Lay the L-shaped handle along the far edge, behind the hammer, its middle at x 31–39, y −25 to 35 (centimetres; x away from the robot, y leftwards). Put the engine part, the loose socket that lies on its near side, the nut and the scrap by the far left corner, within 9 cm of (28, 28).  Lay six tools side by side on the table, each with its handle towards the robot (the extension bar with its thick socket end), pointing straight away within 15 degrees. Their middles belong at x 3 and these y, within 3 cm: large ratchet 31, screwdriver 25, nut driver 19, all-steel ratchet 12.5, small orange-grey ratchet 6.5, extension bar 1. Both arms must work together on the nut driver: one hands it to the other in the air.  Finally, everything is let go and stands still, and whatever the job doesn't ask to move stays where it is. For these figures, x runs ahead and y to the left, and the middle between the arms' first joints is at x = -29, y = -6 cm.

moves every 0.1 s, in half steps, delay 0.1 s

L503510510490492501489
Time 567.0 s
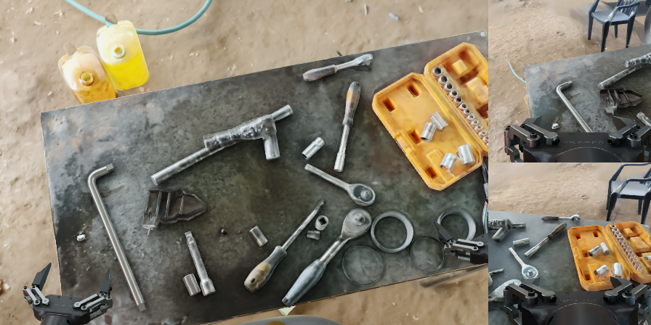C573 R602771310471563572593501537103e619722163 L434773286509561579599501488103e467733146

L506520521480482502490
L517522539470476500475e184328511
L524552530452468498480e127322600
L531580533434456493467e136378712
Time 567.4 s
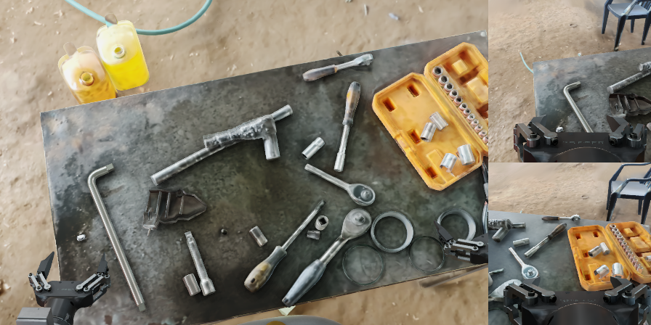C573 R602771310471563572593501537103e619722163 L433772294500566575600499501079e444726150

L536604527416446491477e175428803
L529618514402442490469e229462845
L509630493390442493480e301498853
L482622468390448499479e362500814
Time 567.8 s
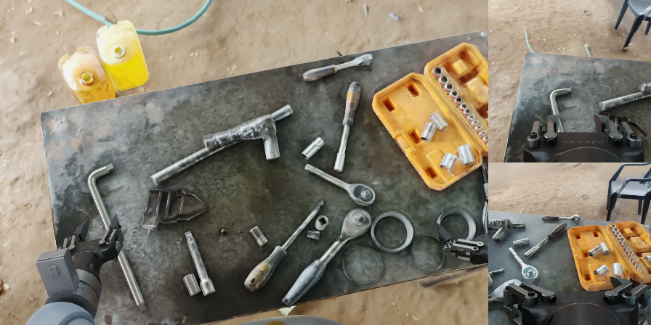C573 R602771310471563572593501537103e619722163 L445779309501577564596482521043e414723176

L461600457397456506488e411494764
L449562456423472512493e443484684
L454524470455486512500e469480606
L474498504489496507500
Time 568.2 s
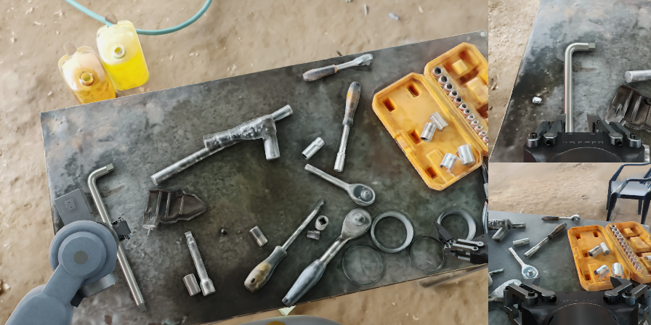C573 R602771310471563572593501537103e619722163 L440791303490597524591498542032e402725206

hold
hold
hold
hold
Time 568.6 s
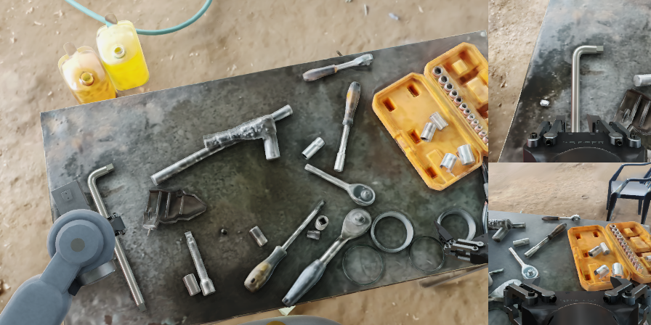C573 R602771310471563572593501537103e619722163 L440791303490597523590499543032e401724209

L502522500
L502540502
L502554498e494488504
L500556498e487480507
L492542499
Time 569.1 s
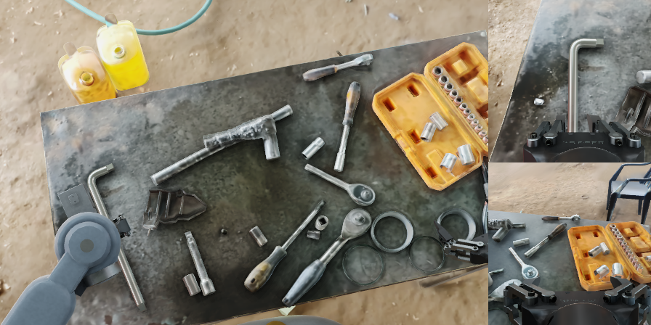C573 R602771310471563572593501537103e619722163 L441801304490597524591499542032e401725209

L496532500
L498516500500500500468e492486505
L500508498500500500468e490482505
L496498502502500500479
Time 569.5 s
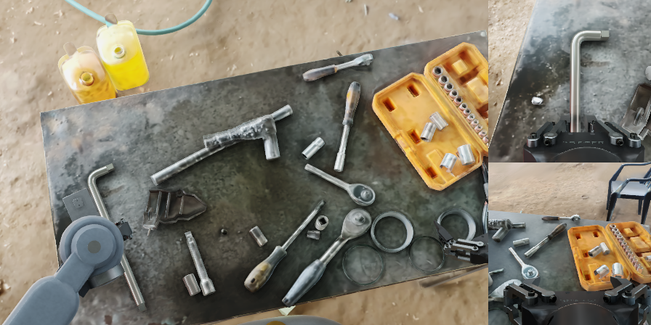C573 R602771310471563572593501537103e619722163 L440805303490597523591499542016e400723210

L500498502502500500485
L498498502500500502484
L498498502500500502484
L500476502
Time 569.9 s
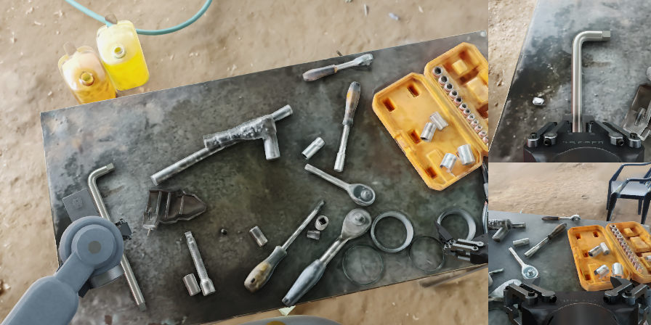C573 R602771310471563572593501537103e619722163 L440805303490597523591500542016e400721211

L500454502
L499432508
L501424510e472442518
L501452508e479452514
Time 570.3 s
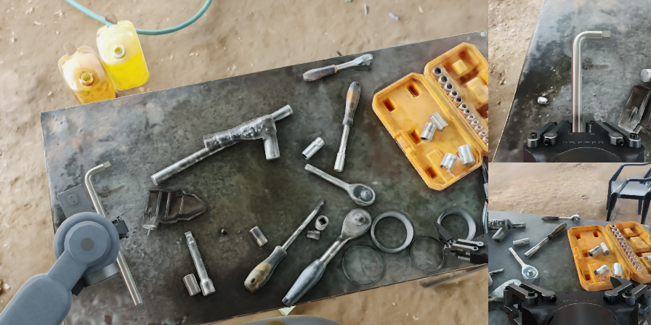C573 R602771310471563572593501537103e619722163 L441795303490597522590499543016e398718212

L497478508
hold
L502496502
L502496502
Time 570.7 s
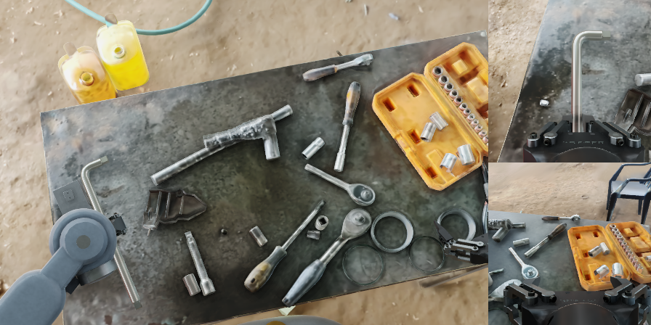C573 R602771310471563572593501537103e619722163 L440792304490597523591499542016e396714214

L502496502
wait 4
L507482515500510500490
L516462529500522500490
L527468564502540498490e500500546
L533484585502554500490e483434585
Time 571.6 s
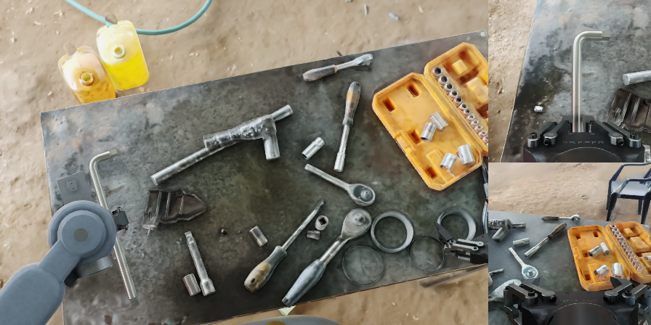C573 R602771310471563572593501537103e619722163 L445787310495597525597499525016e395711220

L536496595500560500490
L530496603500566504490e491266660
L529496619502578504490e527232685
L519494634501590508490e564220700
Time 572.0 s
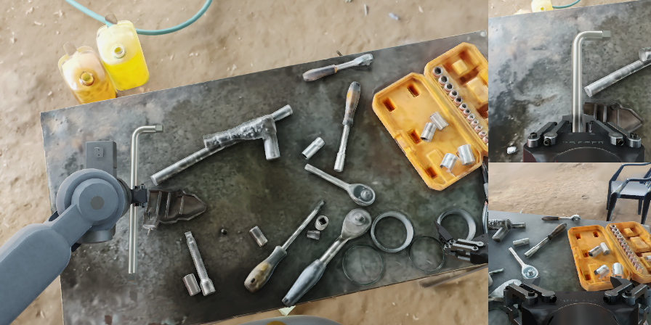C573 R602771310471563572593501537103e619722163 L459788323507596526600494495016e395695239

L496488646501598512490e594234698
L467482656503602518490e612270682
L449474662504602522490e628318661
L457474659502600520490e639370646
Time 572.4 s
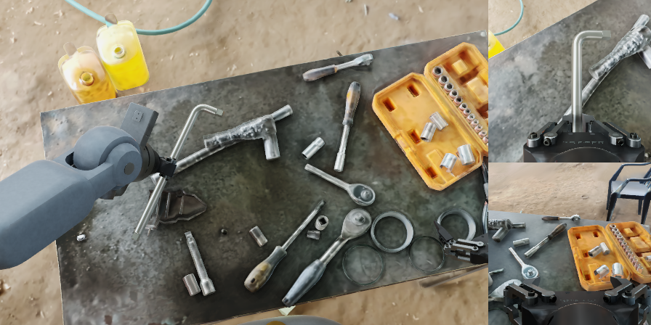C573 R602771310471563572593501537103e619722163 L470790341521595523586493449016e406672264

L480476651501598518490e647420638
L498480646501594514490e650466628
L511502639501586512490e645522616
L516524630503574508490e634574599
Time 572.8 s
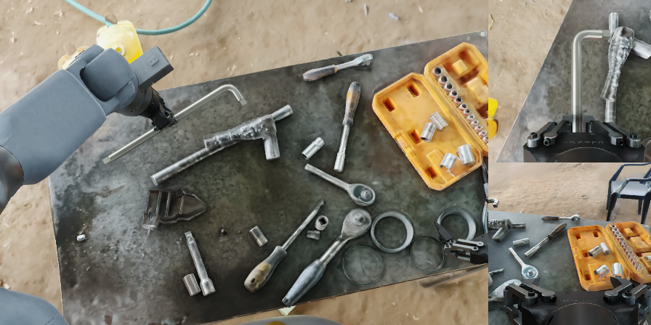C573 R602771310471563572593501537103e619722163 L474788365526596509539498408016e428665285

L503562585502540504490
L488582549502514502490
L484570521
L491548509
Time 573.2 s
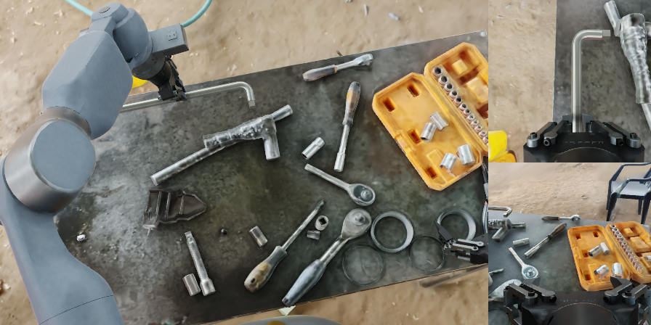C573 R602771310471563572593501537103e619722163 L476802375526597503520498402016e444679296

L491518509e496526498
L493506507e492516497
L498498506
L496498504
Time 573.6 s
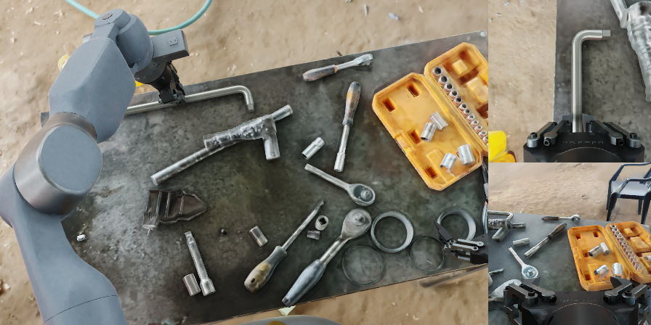C573 R602771310471563572593501537103e619722163 L476804376526597504520499402016e444683297

L496500504
L496500504
hold
hold
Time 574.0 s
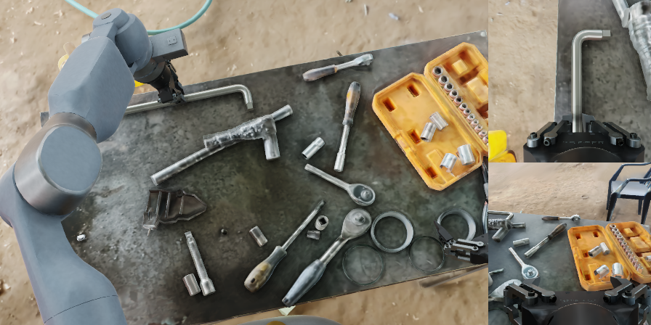C573 R602771310471563572593501537103e619722163 L475804376525597504521499402016e444684297

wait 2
L502500500500500500515
L502500500500500500515
L500500500500500500513
hold
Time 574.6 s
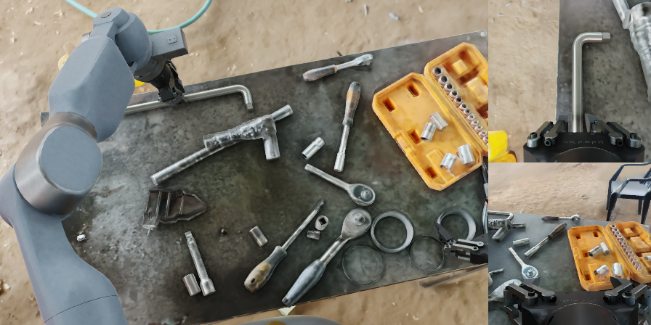C573 R602771310471563572593501537103e619722163 L475804377526597504521499402029e444684297

L498502496
hold
hold
L498478498
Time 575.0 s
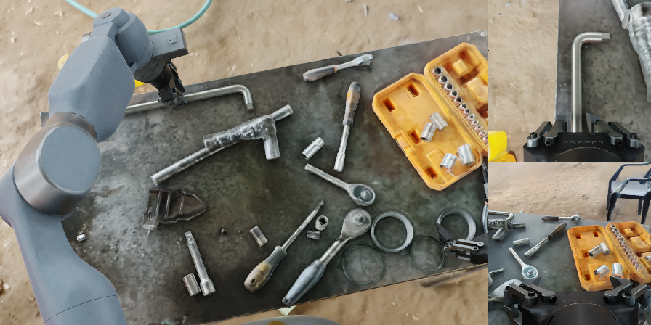C573 R602771310471563572593501537103e619722163 L475804377526597504521499402030e443682296

L498452498
L496436470500504502507
L495436435500508504507
L494464395498512506517e422434450
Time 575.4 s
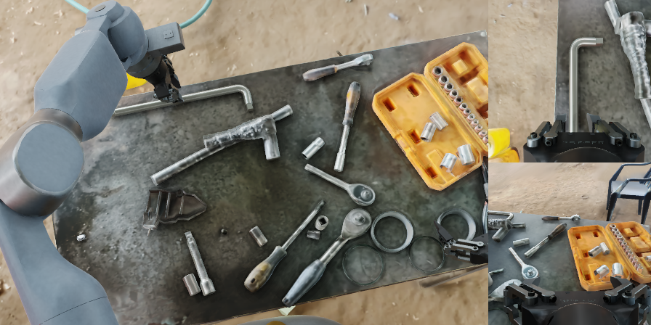C573 R602771310471563572593501537103e619722163 L473793372524597505520500402035e437673292

L498488373498516506513e418456443
L505502362496518504520
L507500366496518504514
L499500367498516504521
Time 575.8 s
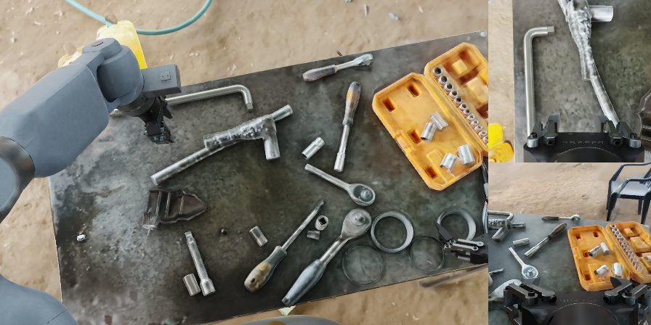C573 R602771310471563572593501537103e619722163 L470791348519598502510500400057e422663281

L495502365498516506514e437484435
L496500375498516506518e445492439
L505498388498514502512
L503498414500510502512
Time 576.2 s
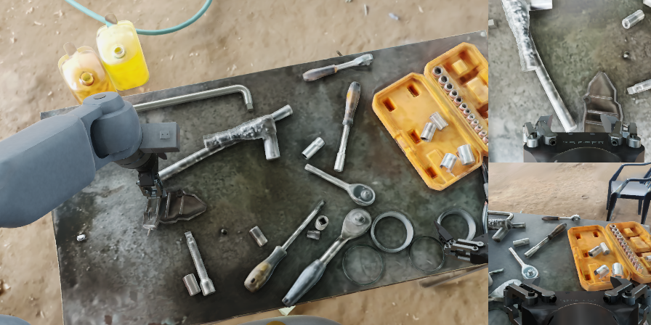C573 R602771310471563572593501537103e619722163 L468792327515599500501500400076e413660271

L499500432500508502507
L503500464
L503500488
hold
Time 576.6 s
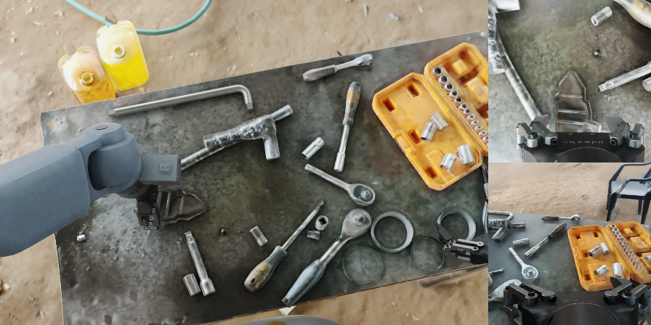C573 R602771310471563572593501537103e619722163 L468792316514599499497499400085e409659266

hold
L502520502
L502540502
L500554500
L500554502
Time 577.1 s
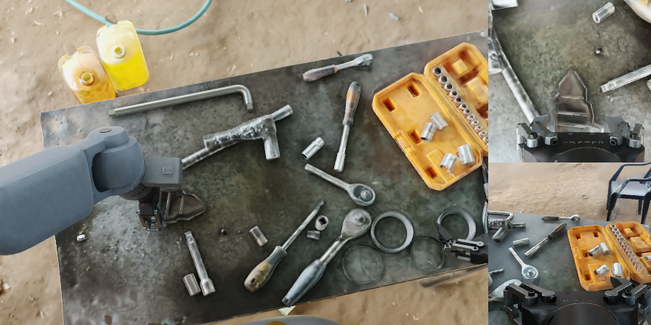C573 R602771310471563572593501537103e619722163 L468798316514599499497500400085e410661268

L500544500
L500532500
L500516502500502500460
L502504502500502500460
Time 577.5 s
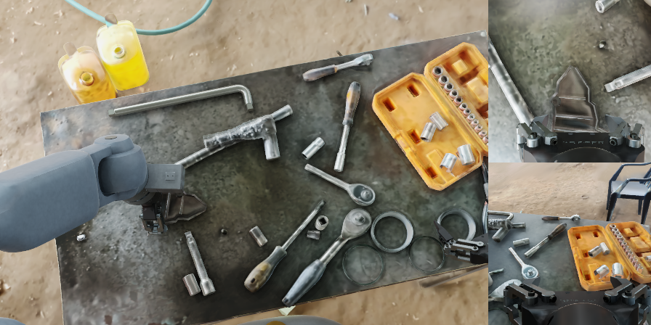C573 R602771310471563572593501537103e619722163 L468805316514599499496499400076e411665271

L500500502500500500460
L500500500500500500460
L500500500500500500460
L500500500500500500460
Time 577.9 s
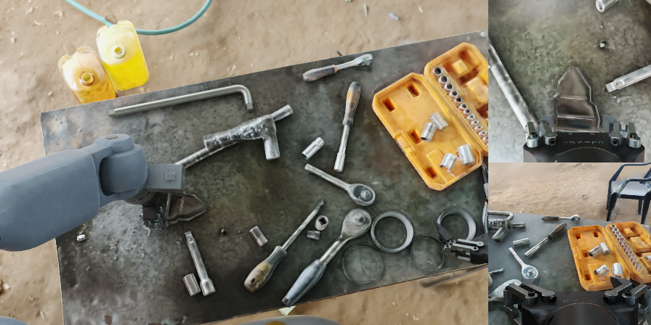C573 R602771310471563572593501537103e619722163 L468805316514599499496500400068e411665271

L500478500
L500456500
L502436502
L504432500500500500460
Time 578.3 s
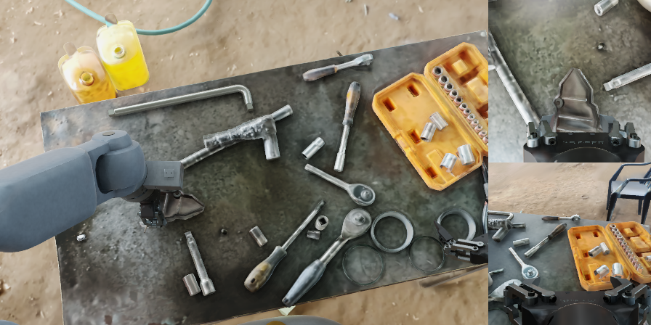C573 R602771310471563572593501537103e619722163 L467799316514599499496499400057e411663270

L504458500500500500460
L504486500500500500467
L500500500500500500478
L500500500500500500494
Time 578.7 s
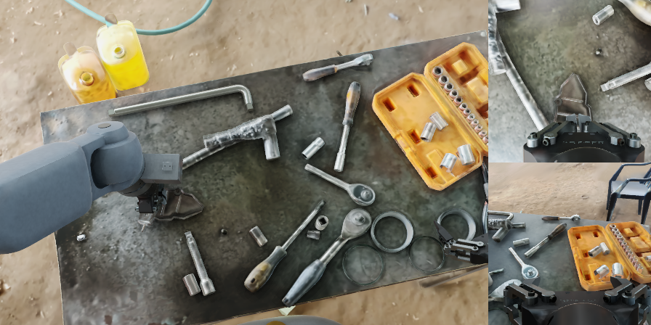C573 R602771310471563572593501537103e619722163 L468792317513599499496500400000e410658267

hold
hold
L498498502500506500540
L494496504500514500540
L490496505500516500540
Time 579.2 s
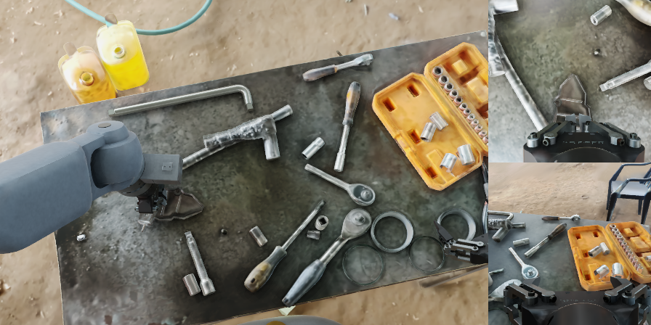C573 R602771310471563572593501537103e619722163 L467792317514599498491499400026e410658267

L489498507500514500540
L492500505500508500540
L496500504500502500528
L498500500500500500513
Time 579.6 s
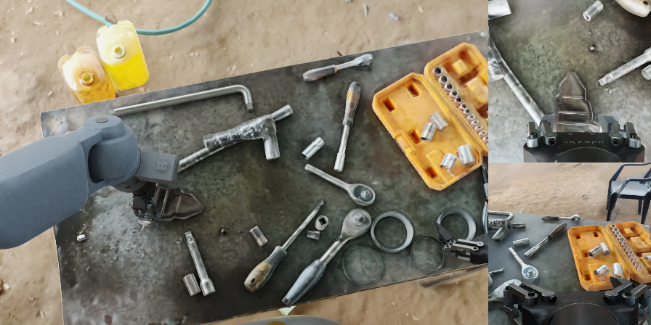C573 R602771310471563572593501537103e619722163 L466792318514599497485499401076e411657268

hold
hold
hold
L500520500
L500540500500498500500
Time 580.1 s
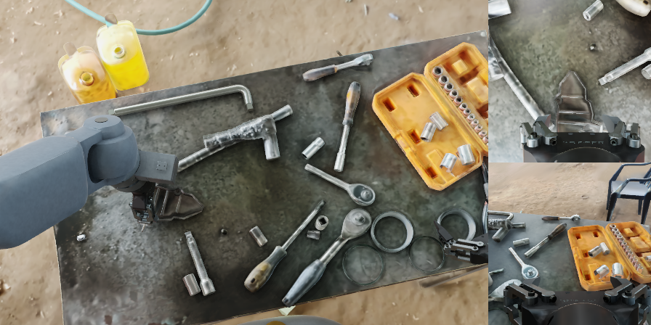C573 R602771310471563572593501537103e619722163 L466793318514599498485500401078e411658268

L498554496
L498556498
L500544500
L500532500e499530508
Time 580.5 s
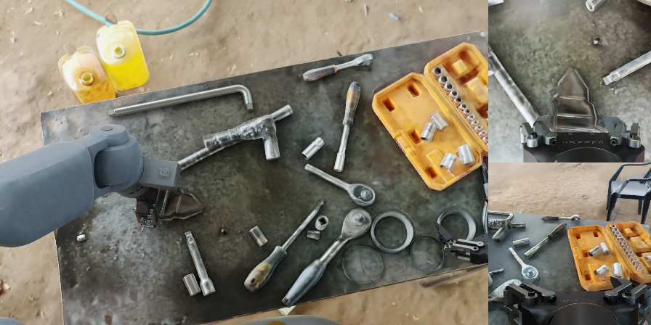C573 R602771310471563572593501537103e619722163 L466803317514599497486499401078e412663271

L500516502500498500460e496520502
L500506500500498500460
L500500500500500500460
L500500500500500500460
